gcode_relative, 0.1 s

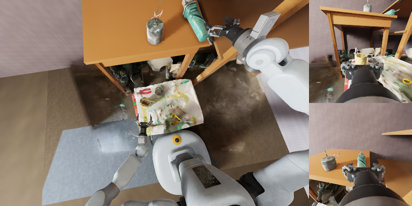R 801 -232 625, 94 8 -33, 8 -100 0, 101. L 510 231 151, 94 -28 -22, -28 -96 1, 101. Camera 398 174 1022, 20 -5 -98, -26 -97 0

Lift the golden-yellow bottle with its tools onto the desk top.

T1 G91 G1 X-0.1 Y-0.4 Z0.2 A0.0 B0.0 C0.0 S101.5
T2 G91 G1 X-0.3 Y1.6 Z-5.5 A-0.1 B-0.5 C0.7 S101.8
